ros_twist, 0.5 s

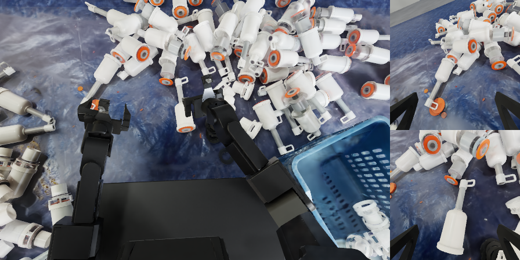R 479 -65 228, 65 38 -66, 33 -92 -20, 99. L 435 224 286, 92 0 -39, -12 -95 -29, 99. Camera 162 -11 955, 26 -6 -96, -4 -100 5

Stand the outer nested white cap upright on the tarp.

right_twist: {linear: {x: -0.035, y: -0.019, z: -0.138}, angular: {x: -0.18, y: 0.96, z: -0.06}}
right_gripper: {position: 0.099}
left_twist: {linear: {x: 0.000, y: 0.000, z: 0.000}, angular: {x: 0.00, y: 0.00, z: 0.00}}
left_gripper: {position: 0.099}
